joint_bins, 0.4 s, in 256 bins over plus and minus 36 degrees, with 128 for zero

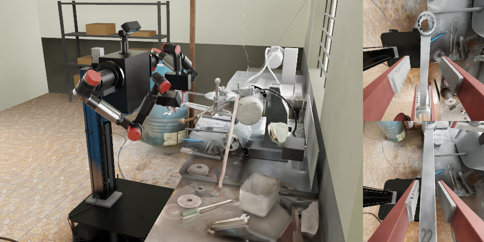R joints 138 -111 -98 -101 38 128 -38, 281 -1 261, 3 64 -77, 100 -5 0, 25. L joints -155 -112 153 -98 -69 133 165, 287 82 296, 0 11 -99, 100 -4 -1, 45. Camera 944 -1679 853, -32 88 -34, 94 34 0

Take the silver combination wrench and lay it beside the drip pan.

128 128 128 128 128 128 128 0 117 133 100 112 101 153 113 162
